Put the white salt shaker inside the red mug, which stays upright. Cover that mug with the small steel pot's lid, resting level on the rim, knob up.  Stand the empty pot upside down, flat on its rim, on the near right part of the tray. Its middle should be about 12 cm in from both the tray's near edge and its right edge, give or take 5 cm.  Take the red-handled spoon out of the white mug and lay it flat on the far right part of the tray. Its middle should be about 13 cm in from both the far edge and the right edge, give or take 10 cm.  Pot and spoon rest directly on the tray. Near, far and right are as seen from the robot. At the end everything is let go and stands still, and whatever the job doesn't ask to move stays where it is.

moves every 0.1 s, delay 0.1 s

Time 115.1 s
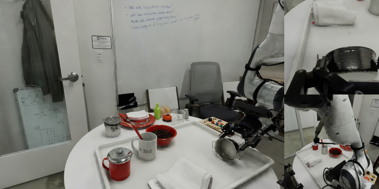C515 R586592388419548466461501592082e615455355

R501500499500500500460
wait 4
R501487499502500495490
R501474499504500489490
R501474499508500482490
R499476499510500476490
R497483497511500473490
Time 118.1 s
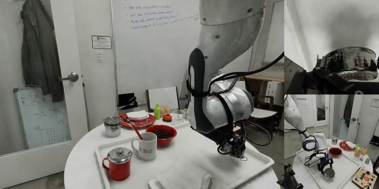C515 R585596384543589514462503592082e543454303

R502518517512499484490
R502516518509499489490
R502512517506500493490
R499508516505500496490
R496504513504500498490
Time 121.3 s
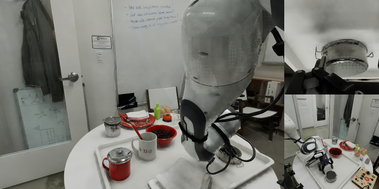C515 R582598389553581524460499592084e537468292

R478459492486502530500
R467461493486501533500
R456465494488501532500
R449467494489500530500
R451472492491500525500
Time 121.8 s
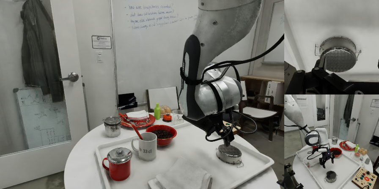C515 R573586391527596511463500593084e548444305

R450476491491500523500
R448479493492500522500
R447481496492500522500
R447480499492500522500
R447479501492500522500
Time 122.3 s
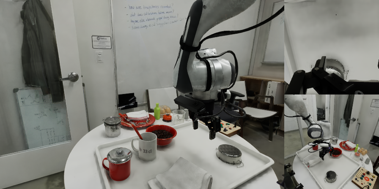C515 R557579390505600501463501593084e559432311

R447478502493500522500
R447477503493500522500
R447477503493500522500
R447477503493500522500
R447477503493500522500
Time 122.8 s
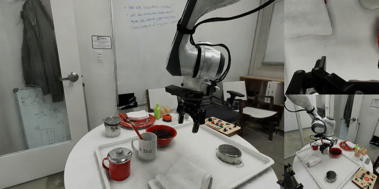C515 R539573392483598492464501593084e565428315

R447477503493500521500
R448477504493500521500
R447478504493500521500
R447479504493501522500
R449481505494501521500
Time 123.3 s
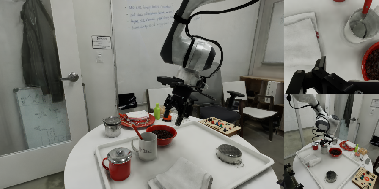C515 R521566393462591483463502593084e569428320

R451486505494501520500
R455492504495501519500
R460497504495501517500
R466500504496501514500
R473502504497501511500
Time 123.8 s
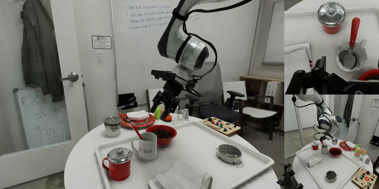C515 R507561394445580476463502593084e571430324

R477503504498501510500
R479504502499501510500
R481505502499501509500
R483505502499501509500
R484505502499501508500
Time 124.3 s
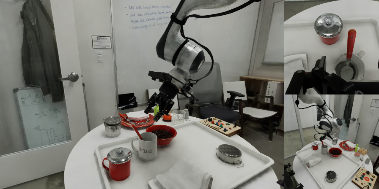C515 R502562393440576474463502593084e570434327

R484504502499502508500
R485504502499502508500
R487503502499502507500
R490502502500502506500
R493501503500501505500
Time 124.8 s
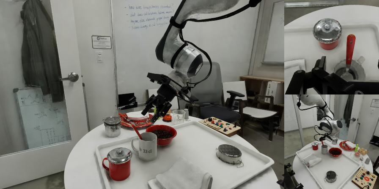C515 R499564393437573473463503593084e570436329

R493500503500501505500
R494500503500501504500
R494501503501502504500
R495501502501502503500
R497502501
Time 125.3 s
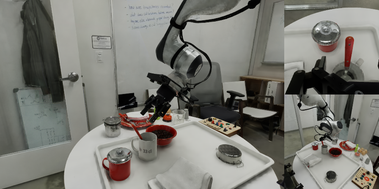C515 R497563394434570473464502593084e570436330

R499501501
hold
hold
hold
hold
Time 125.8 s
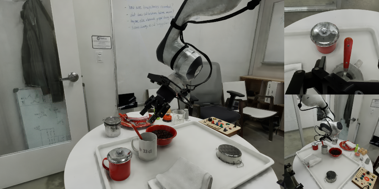C515 R497564394434570474464501593084e571437330

hold
hold
hold
R492507496500499500460
R486513494500498500460
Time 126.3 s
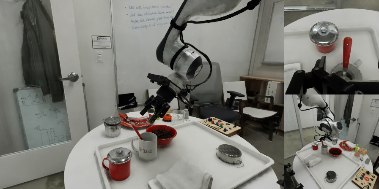C515 R497564394434570474465501593081e570437330

R481517493500497500461
R483518495500498500471
R485518497500498500481
R487517498500499500491
R489515499
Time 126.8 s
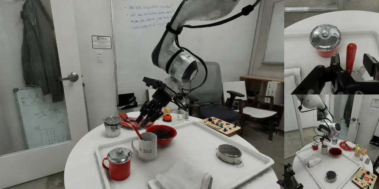C515 R492568391434570472463501593041e568440331

R490513499
R491512499
R491511499
R491511499
R492510499
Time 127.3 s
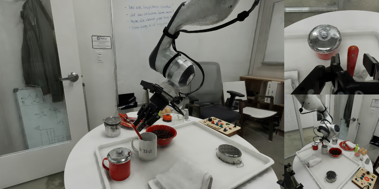C515 R489571390433569472463501593042e567443331

R494508500
R496506500
R497505501
R498504501
R498504501
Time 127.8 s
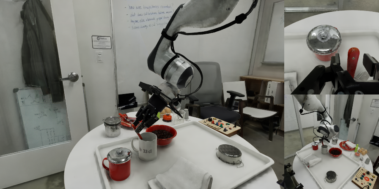C515 R488573390433569472462501593042e566444332

R499503500
R500502500
hold
hold
R502500501
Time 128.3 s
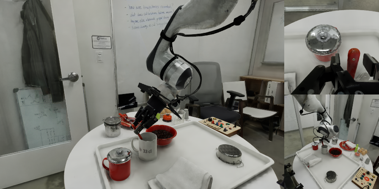C515 R487573390434570472462501593042e566445332

hold
hold
hold
hold
hold
R500499499500500500460
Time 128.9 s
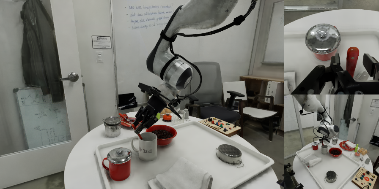C515 R487574390434570473462501593042e566445332

R500499499500500500460
R500499499500500500461
R500499499500500500471
R501499500500500500481
R501499500500500500484
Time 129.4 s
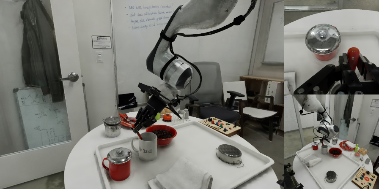C515 R487573390434570473462501593016e566444331

R501499500500500500484
R501499500500500500484
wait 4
R497483498
R494466497
R490444495
R489427491
R495423488498499498490
R502426487498499496490
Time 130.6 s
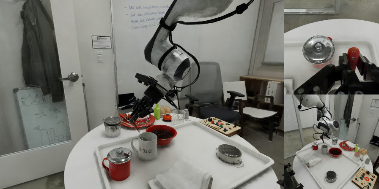C515 R482558392432569475462497593016e567438328

R521448493501496492490
R538469498504493489490
R548496502506492486490
R550514503507491486490
R548524504507491486490
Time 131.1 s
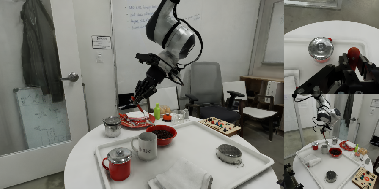C515 R491545394441577476456494589016e572428322

R534521501506493489490
R532522504507492489490
R533524507509491489490
R538528510511490487490
R531524509509492490490
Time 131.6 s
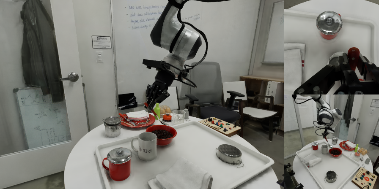C515 R504553397453585478447493585016e572428323

R532525509509492489490
R534526511509491489490
R538528513510490487490
R530523510508491490490
R531524510509491490490
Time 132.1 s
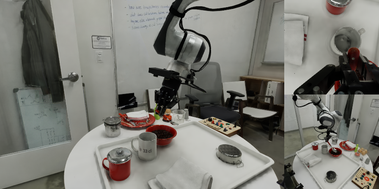C515 R516561401465592483439491579016e570430323

R533525511510490489490
R538528513511490487490
R530522509508491489490
R531523510508491489490
R533524512509490489490
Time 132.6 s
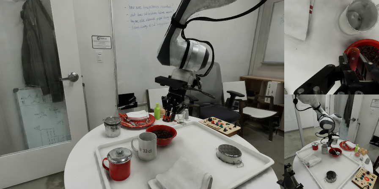C515 R527569405477597490431491572016e568432324

R538527514511489488490
R530522510509491490490
R531523510508491490490
R532524512509490489490
R536526514510489488490
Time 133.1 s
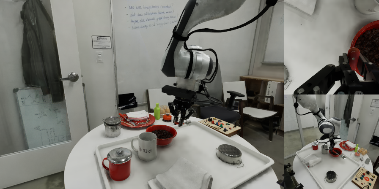C515 R539578409488599499424492565016e566436325

R529521511508491490490
R529524511508491490490
R529526512509490489490
R533530514510489488490
R527525510508491490490
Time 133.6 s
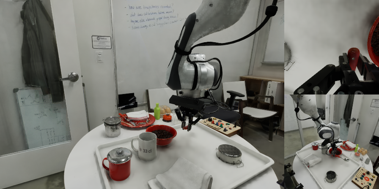C515 R551586413499600509418494557016e563442327

R522529509507491491490
R517530508506492492490
R514530508506492493490
R510529507505492494490
R505525507505493495490
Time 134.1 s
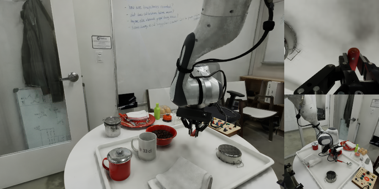C515 R560596415509598516414499551016e560449329

R498522507503494497490
R494520506502495499490
R492518506502496500490
R492516505501496500490
R492516505501497500490
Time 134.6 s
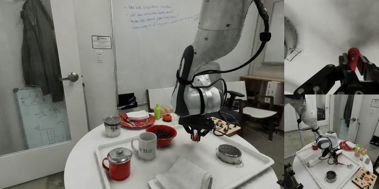C515 R562601415512597519413501548016e559455330

R492515505
R492515505
R492513504
R492511504
R492509504
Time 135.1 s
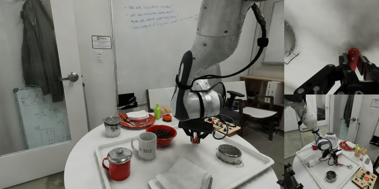C515 R562604415513597520412502548016e558458330

R492507504
R492506504
R492506504
R493506503
R496504502
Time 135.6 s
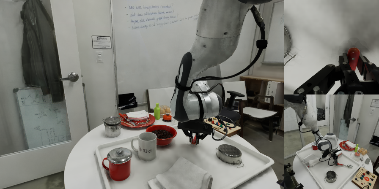C515 R560605416511597520411501546016e558458331

R499503502
hold
hold
hold
R499499498
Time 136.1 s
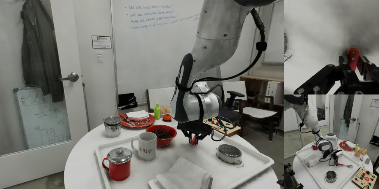C515 R560606417511597520411500546016e559459332

hold
hold
hold
hold
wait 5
R502499499
